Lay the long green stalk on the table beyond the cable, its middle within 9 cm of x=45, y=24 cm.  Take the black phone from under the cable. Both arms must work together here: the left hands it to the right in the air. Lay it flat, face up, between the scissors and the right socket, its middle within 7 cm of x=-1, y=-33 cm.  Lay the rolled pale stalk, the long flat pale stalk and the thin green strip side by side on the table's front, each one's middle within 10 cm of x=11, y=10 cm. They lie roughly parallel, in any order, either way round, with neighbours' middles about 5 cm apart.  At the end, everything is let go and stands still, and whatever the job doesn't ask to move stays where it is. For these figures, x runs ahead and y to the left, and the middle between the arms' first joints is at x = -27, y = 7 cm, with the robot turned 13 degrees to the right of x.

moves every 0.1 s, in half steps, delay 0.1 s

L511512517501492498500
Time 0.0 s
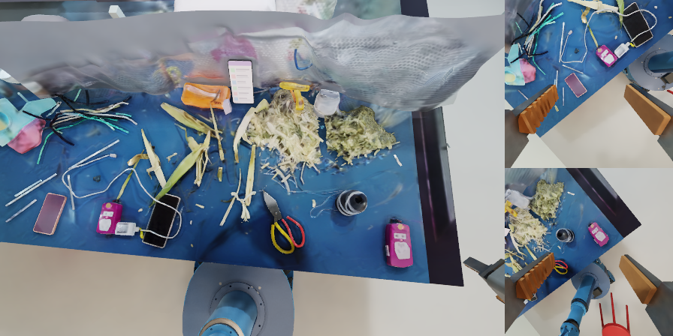C573 R584619239501595532568522430069 L340621257506596528568517429068

L525524534504482497500
L541540555505470498500
L552552573506462497500
L557560580506462497494
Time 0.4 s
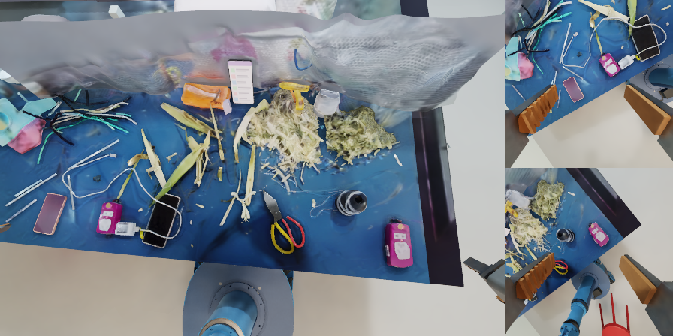C573 R584618239501595532568522430069 L347628266502595531580517443068

L559562581506460497494
L561562582505458496495
L563562583505460496500
L563562583506460497495
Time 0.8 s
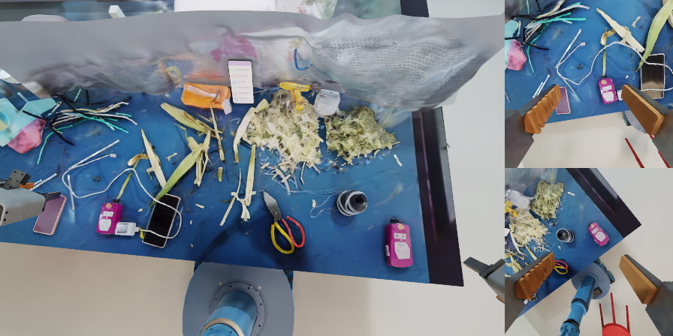C573 R584619239501595532568522430069 L359641283494594534595516472062

L563562583505458498500
L563560583505458498500
L563560583506460497500
L563562583506460497494
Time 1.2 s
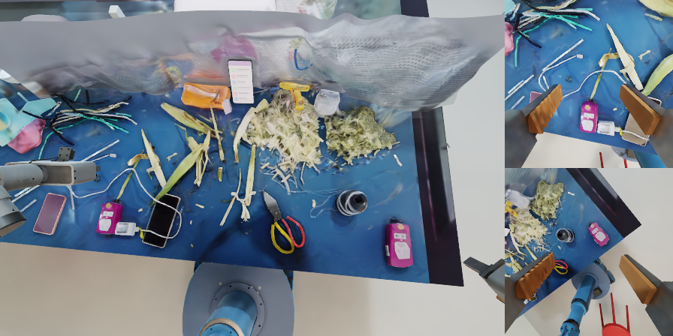C573 R584619239501595532568522430069 L372655301485592535599514505059

L564562581506458497494
L561558577506460497495
L558556574506464497500
L544540553504474497500
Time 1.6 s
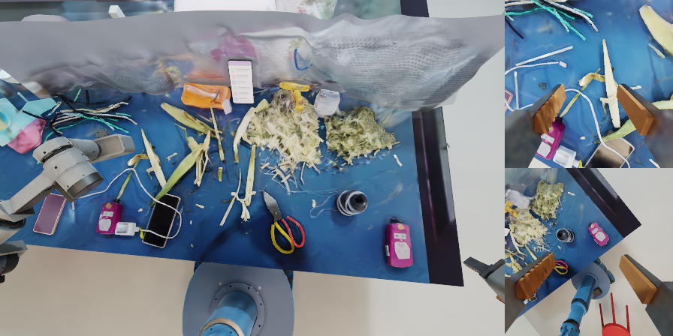C573 R584619239501595532568522430069 L384668318477591533593511535052

L531524535503482499500
L513508518503490499500
L507500504
hold
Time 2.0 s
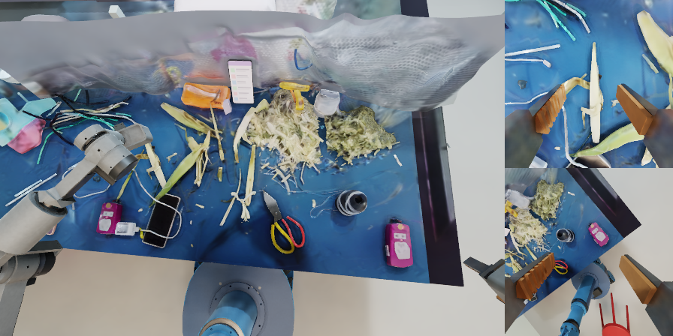C573 R584619239501595532568522430069 L390673324474591532589510544052

L498496504
L498496504
hold
hold
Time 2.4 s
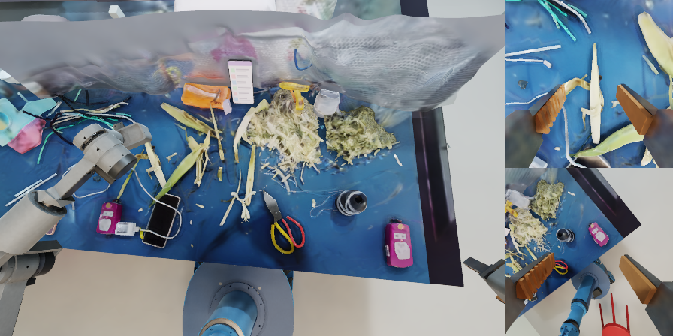C573 R584619239501595532568522430069 L390673324474591532589510545052

hold
L502532496499500502492
L506564492498500504492
L507582490498500504490
L507588490498502504492
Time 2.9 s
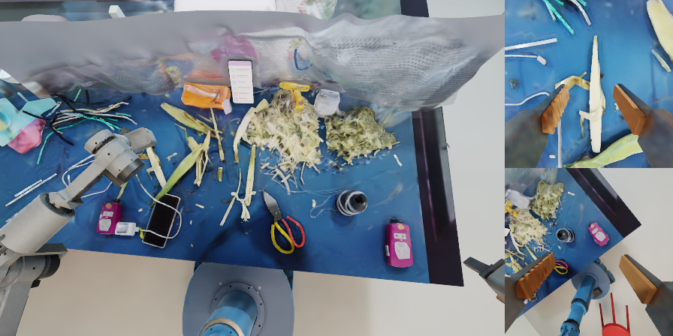C573 R584619239501595532568522430069 L390681323473591532588511545043

L503574495
L501558498
L500540500
L501530498
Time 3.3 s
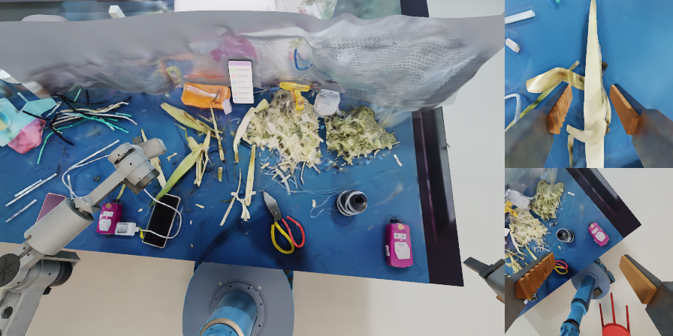C573 R584619239501595532568522430069 L391696322472591531589512545039

L500514500
L500504500
hold
hold
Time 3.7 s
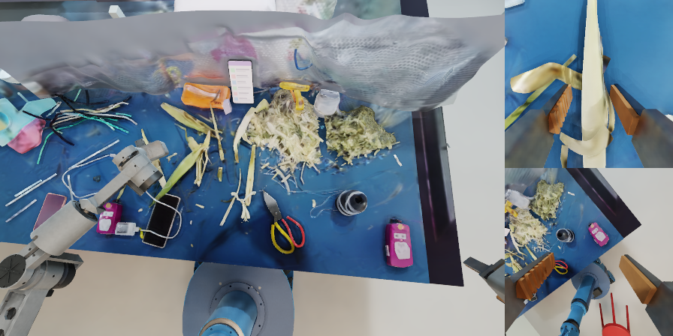C573 R584619239501595532568522430069 L391699322472591531589512545039

L502504501
L504508502
L504504502500500500462
L502502501500500500462
L500500500500500500478
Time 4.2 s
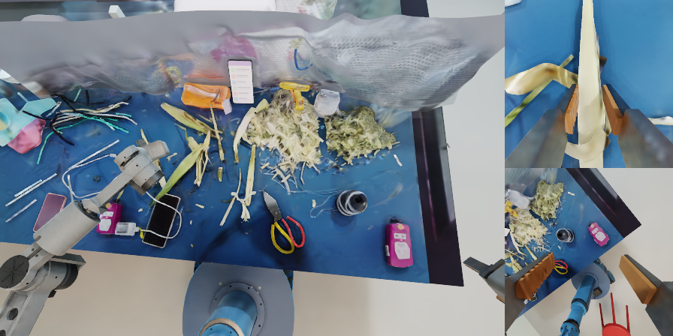C573 R584619239501595532568522430069 L391699323472591531589512545023

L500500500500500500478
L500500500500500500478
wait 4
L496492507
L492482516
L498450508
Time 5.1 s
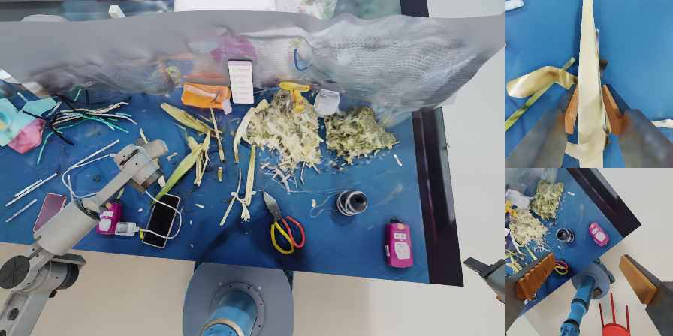C573 R584619239501595532568522430069 L390698324471591531589513545023

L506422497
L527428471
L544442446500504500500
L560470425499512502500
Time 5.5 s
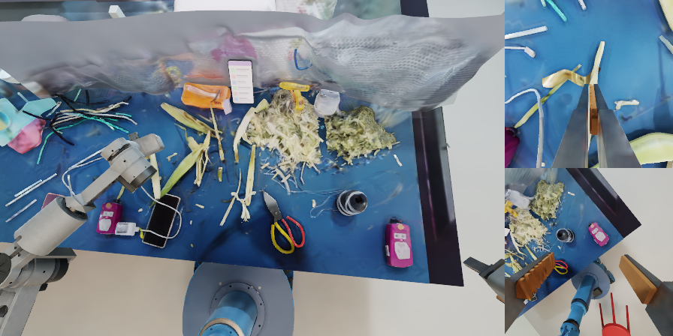C573 R584619239501595532568522430069 L395685320472591532589512544000

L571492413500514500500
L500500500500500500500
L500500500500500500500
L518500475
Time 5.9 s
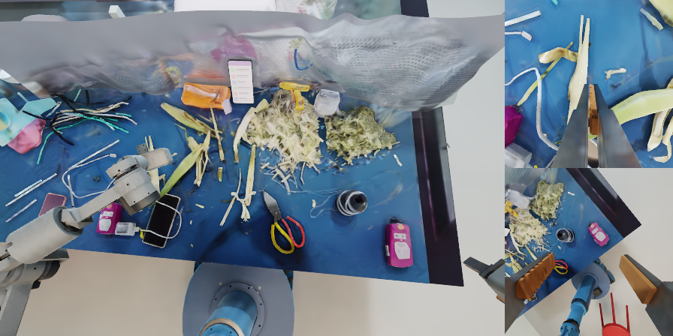C573 R584619239501595532568522430069 L402682311473591533591512540000

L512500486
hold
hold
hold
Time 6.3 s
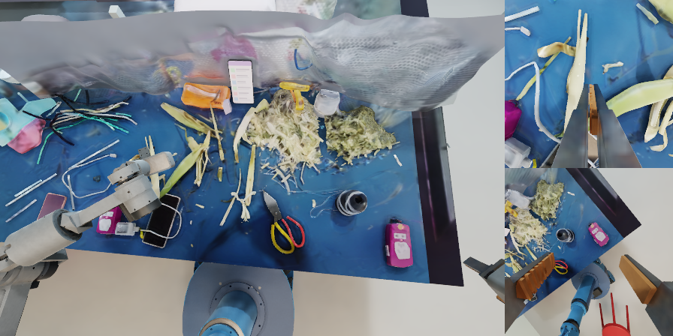C573 R584619239501595532568522430069 L404682309474591533591512539000

L485504515495504497517
L468506531490510493517
L461506536488510489524
L460506538487510491517
L463504537489508492520
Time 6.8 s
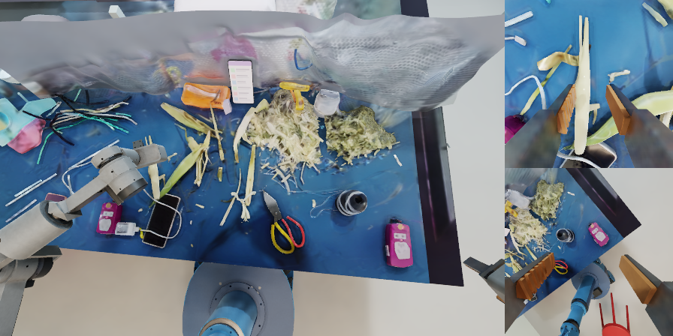C573 R584619239501595532568522430069 L398684315481594528595510531032

L464504533489508490516
L482504517494504494500
L495502504
hold
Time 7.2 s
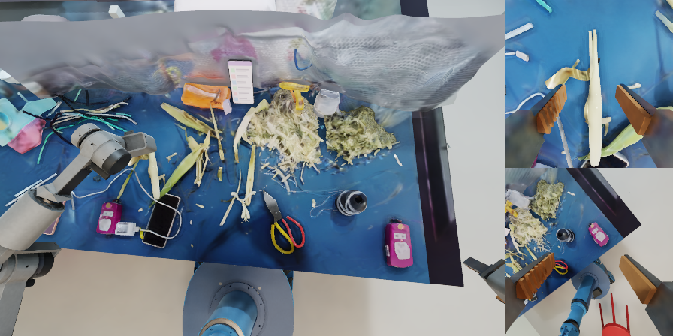C573 R584619239501595532568522430069 L392684320486596523596508526050

hold
hold
L501526498503500508485
L500554496504498518485
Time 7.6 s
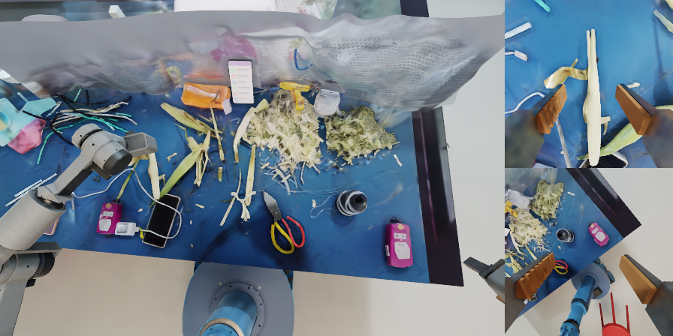C573 R584619239501595532568522430069 L392685320485596523596509527046

L502560496501500512494
L503552499
L500538500
L501528498
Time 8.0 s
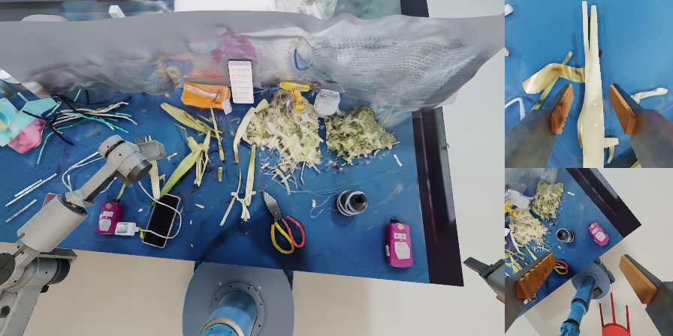C573 R584619239501595532568522430069 L392696320479595524595514527036

L501514498
hold
hold
hold
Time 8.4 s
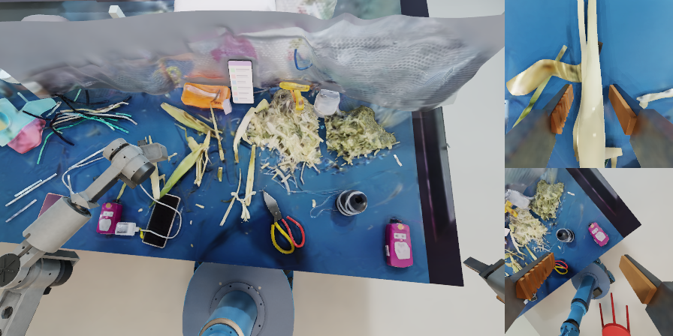C573 R584619239501595532568522430069 L392699319479595523595514527036

hold
L499504502
L499508502
L500506500500500500464
L503502499500500500464
L500500500500500500483
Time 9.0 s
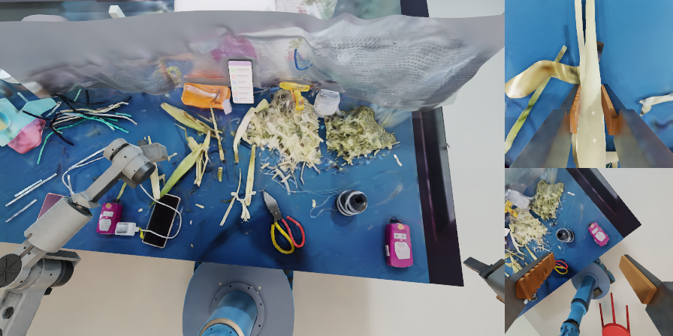C573 R584619239501595532568522430069 L392700320479595524595514527018

L500500500500500500483
L500500500500500500483
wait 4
L498492512506500497490
L497486523511500492490
L495468522508498493490
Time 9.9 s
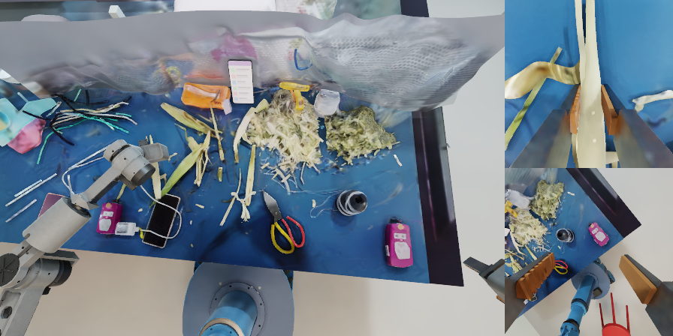C573 R584619239501595532568522430069 L393699321481595526596512527018

L501450519507500495490
L517436493
L528430469
L548454444501502503490
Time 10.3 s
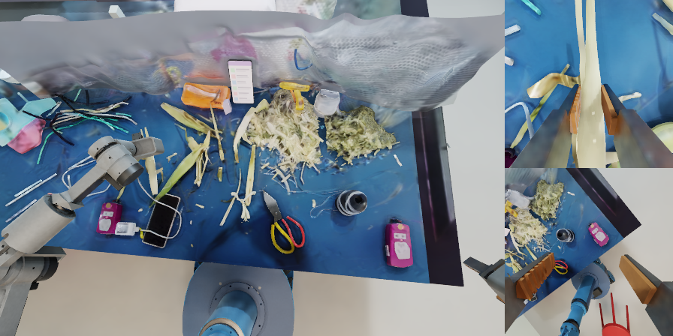C573 R584619239501595532568522430069 L395688322484594531596508527018

L567480425501504503490
L575498413500508504490
L576504411500508504490
L575506413500506504490
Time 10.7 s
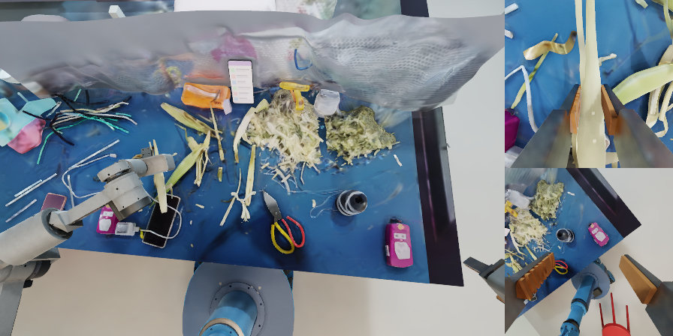C573 R584619239501595532568522430069 L408684306483593531596509525018

L576506411500506504490
L579506410500506504490
L579506410500508504490
L572512420500506504490
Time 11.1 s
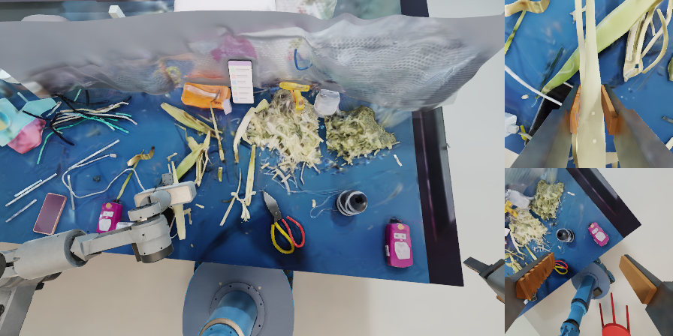C573 R584619239501595532568522430069 L424685287481593532597512522018

L565518428499506502490
L550524443
L537528456
L518518478
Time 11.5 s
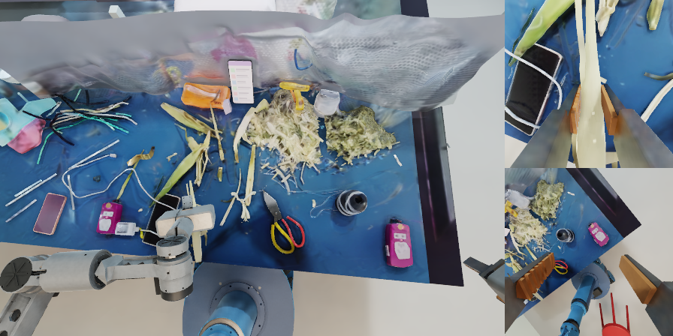C573 R584619239501595532568522430069 L437689273481593532597514518018

L506506494
hold
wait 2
L501520498
L500542496
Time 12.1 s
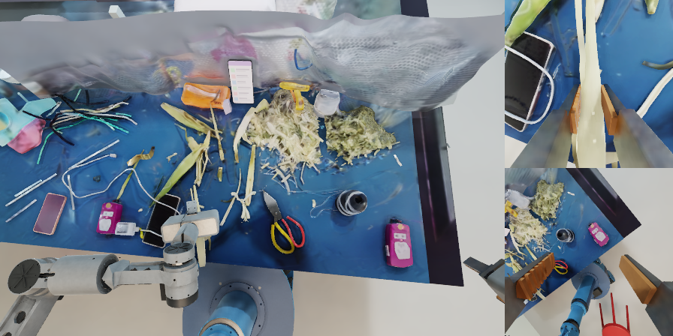C573 R584619239501595532568522430069 L439692271481593532597514518018

L500538496
L501528498
L500514500499500502514
L500504500499500502510
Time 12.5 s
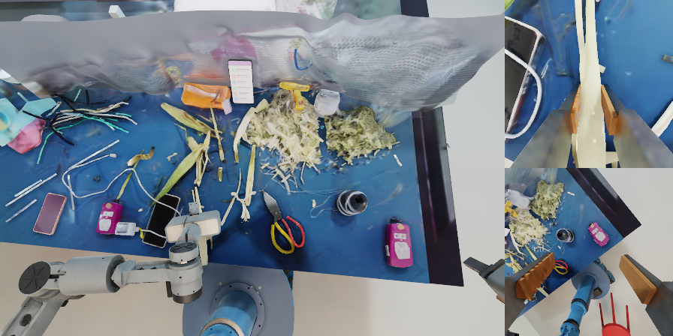C573 R584619239501595532568522430069 L438698271481593532597514518021

hold
hold
hold
hold
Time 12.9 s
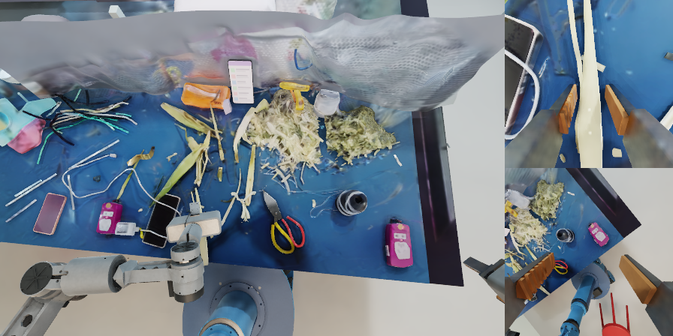C573 R584619239501595532568522430069 L438699271480593532597514518028

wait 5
L499476502
L497452505
L486440527
L474434545
L466452561508524493509
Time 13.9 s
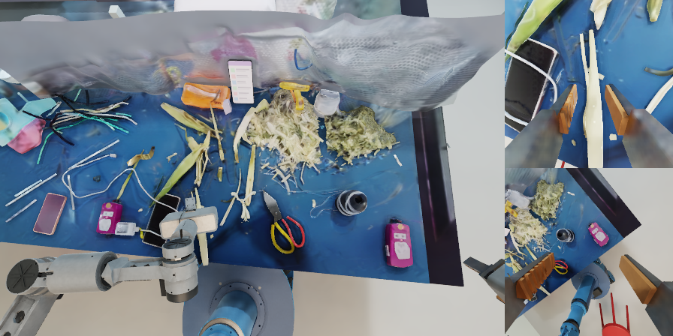C573 R584619239501595532568522430069 L437689275480593532597515517028

L463472571515550488509
L455482580517558484515
L453486586517558484512
L450488587517558484514
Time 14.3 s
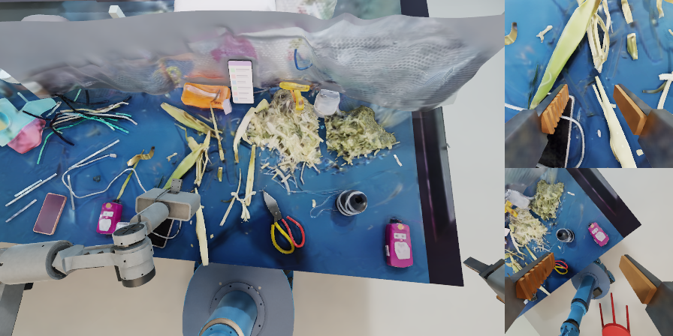C573 R584619239501595532568522430069 L429682290503589545598506481047

L449490584517558484511
L457492568515546485510
L466494552510532489507
L484496526506516494500
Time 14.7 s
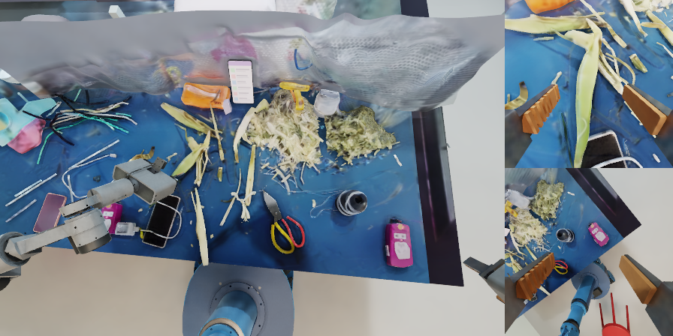C573 R584619239501595532568522430069 L420680306530582548583501445065

L494498508
hold
hold
hold
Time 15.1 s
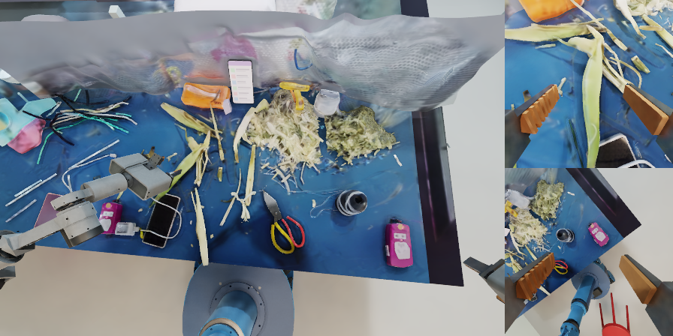C573 R584619239501595532568522430069 L419680308534581548581501442066

L502526501500500500490
L501552503500500500490
L501564503498500499494
L501564503
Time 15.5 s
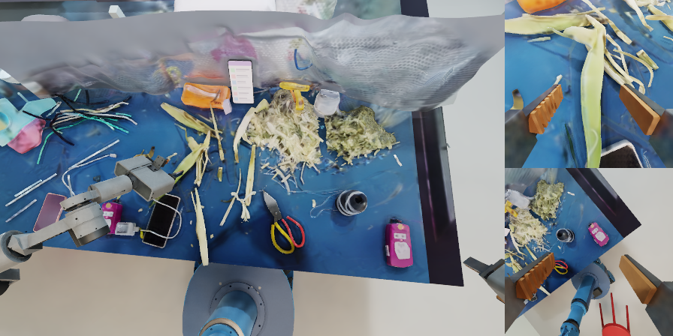C573 R584619239501595532568522430069 L419687308534581548581500442057

L500550500
L501538498
L500528500
L500524500
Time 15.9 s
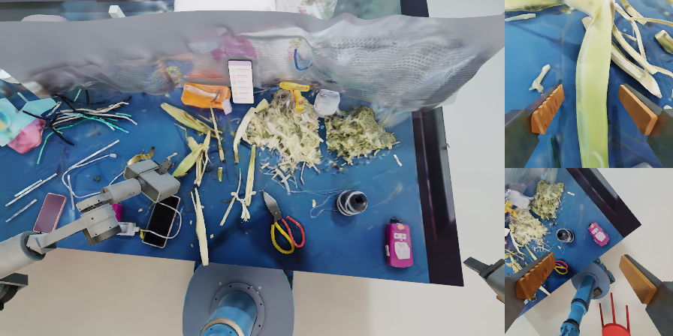C573 R584619239501595532568522430069 L419697308534581547581500442056

L500512500499500502460
L500502500499500502460
L500500500500500500467
L498500499500500500467
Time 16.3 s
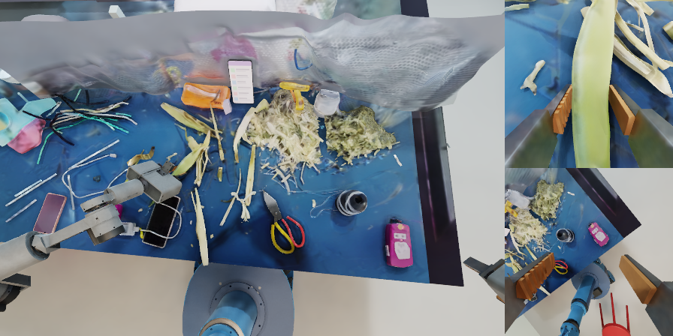C573 R584619239501595532568522430069 L419699308534581547581500442034

L500500500500500500467
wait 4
L501488503509500496490
L503476508520500492490
L498480529516492495490
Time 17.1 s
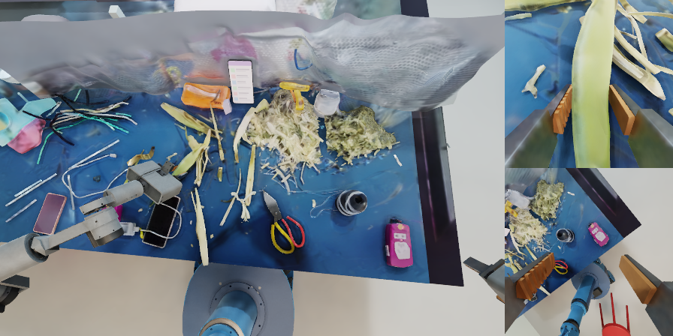C573 R584619239501595532568522430069 L420697309536578551581501442034

L499486545508486497490
L502486560508480497490
L502486569508476497490
L479476552502484501490
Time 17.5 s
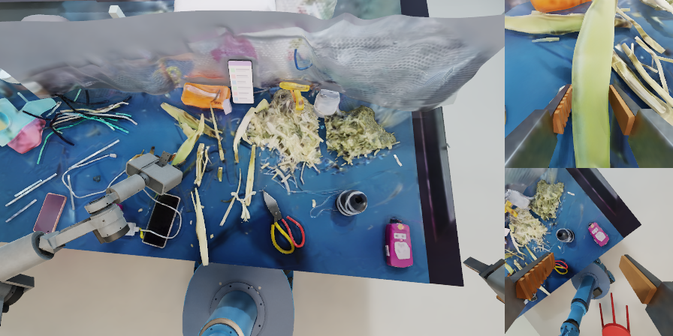C573 R584619239501595532568522430069 L419694319531573561588503453034

L457464534499490502490
L453476525495472504490
L460494520493454510490
L467502515492446511490
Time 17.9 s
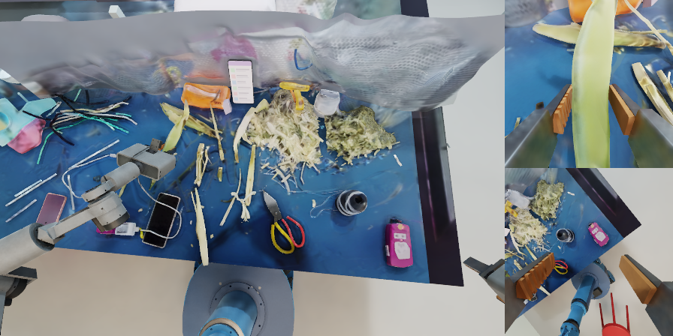C573 R584619239501595532568522430069 L410690327516575564595504470034

L465506515489440512490
L467508516490444511490
L468508513490448511490
L459514517494468506490
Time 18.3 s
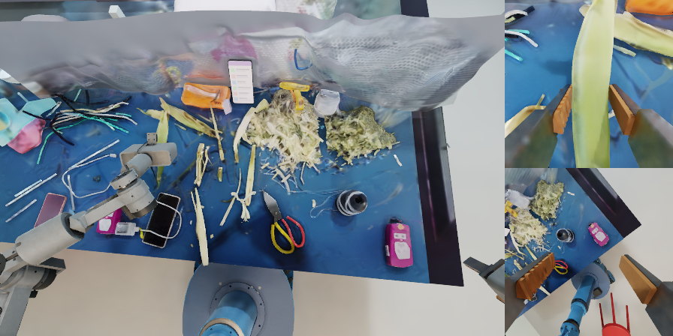C573 R584619239501595532568522430069 L402691331483579558598512512034

L460516520497488501490
L470510514
L492502503
hold
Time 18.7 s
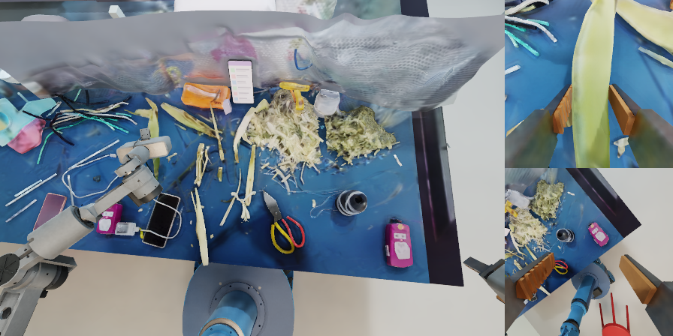C573 R584619239501595532568522430069 L395693334475580554596514522034

hold
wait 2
L500516500
L503530499
L501528498
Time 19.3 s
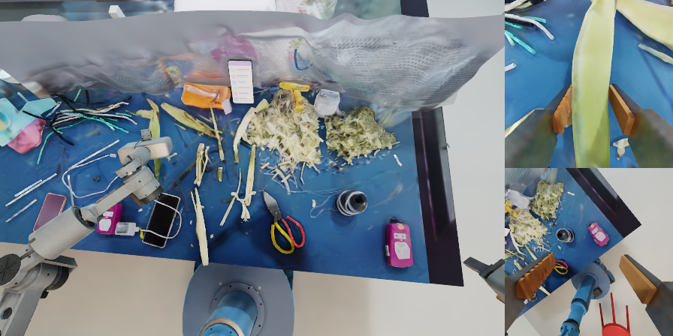C573 R584619239501595532568522430069 L395695334476581554596514522034

L501522498
L500512500500500500518
L500502500500500500518
L500500500500500500512
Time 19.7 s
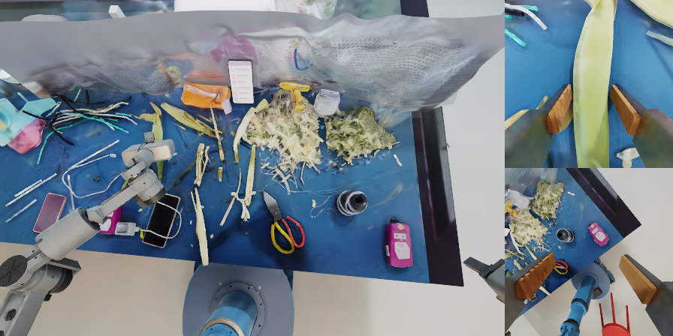C573 R584619239501595532568522430069 L395699333476580554596514522046

hold
hold
hold
hold
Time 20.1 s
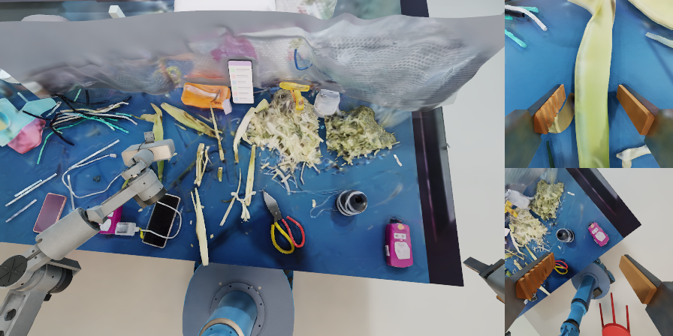C573 R584619239501595532568522430069 L395699334476580554596514522053

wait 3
L501474498
L499446497
L487424486
L475414471
L456434447488514498500
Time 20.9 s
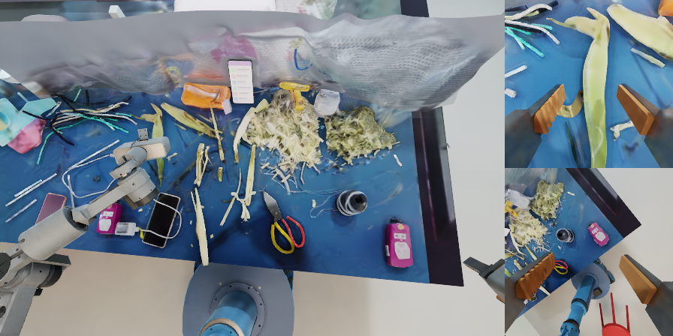C573 R584619239501595532568522430069 L395687331476581554597514521053

L442456426476528494500
L427482412466536491495
L424502404462542491495
L426508404460540490495
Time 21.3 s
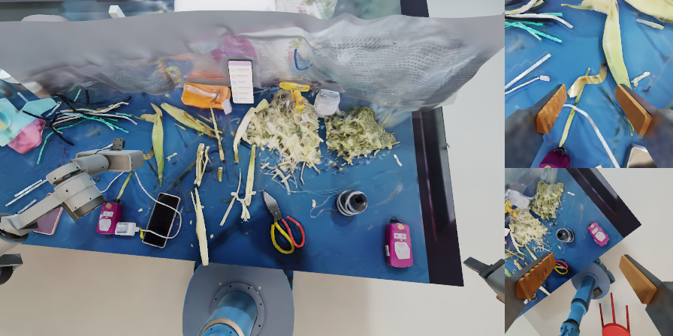C573 R584619239501595532568522430069 L383680314491591541599512495050

L430508406460538490500
L446504426470530493500
L460502447480520496500
L482502475490510497500
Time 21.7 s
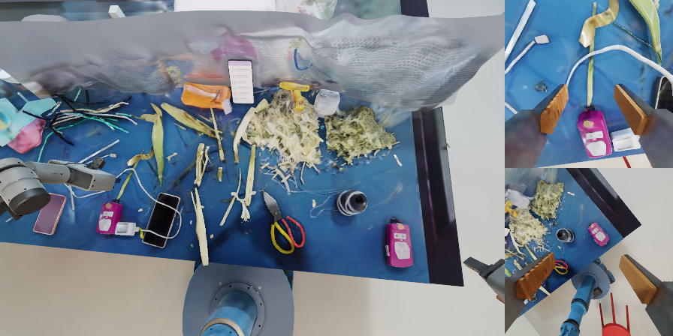C573 R584619239501595532568522430069 L370681297504598517595502467047

L494500494
hold
hold
hold
L501526498500500500482
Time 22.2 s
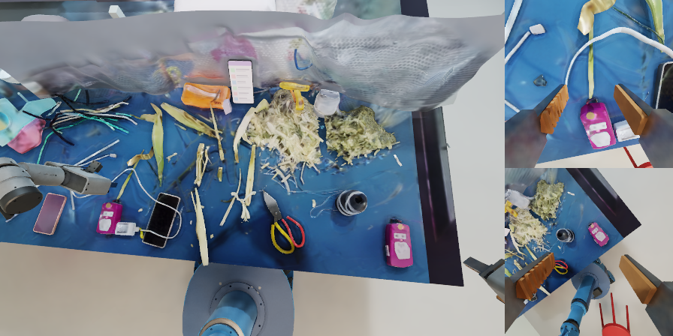C573 R584619239501595532568522430069 L368681295505599514594501465047

L500550496500500500482
L498562495500500500487
L497566496500500500491
L498552499
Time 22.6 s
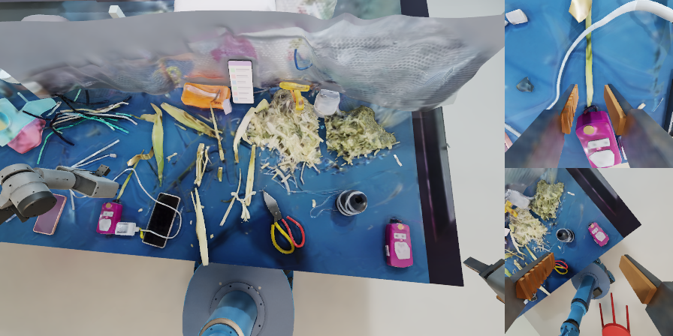C573 R584619239501595532568522430069 L369691294505599515593500464025

L498538499
L500528500
L500524500
L500512500
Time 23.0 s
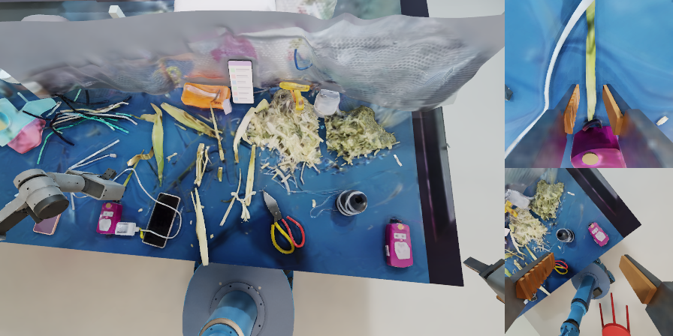C573 R584619239501595532568522430069 L368699294505599515594500465023

hold
hold
hold
L497506501
L499510502
